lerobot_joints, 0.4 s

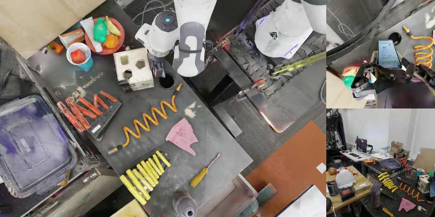R joints -34 38 4 -144 13 192 -17, 389 -235 128, 13 -6 -99, 47 88 1, 84. Camera 584 72 1186, -10 -12 -99, -78 62 0
{"j1.pos": -33.9, "j2.pos": 38.3, "j3.pos": 4.4, "j4.pos": -143.6, "j5.pos": 13.2, "j6.pos": 191.7, "j7.pos": -16.8, "grip.pos": 100}

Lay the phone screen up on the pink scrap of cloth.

{"j1.pos": -34.1, "j2.pos": 39.6, "j3.pos": 4.4, "j4.pos": -142.8, "j5.pos": 12.6, "j6.pos": 192.2, "j7.pos": -17.0, "grip.pos": 72}
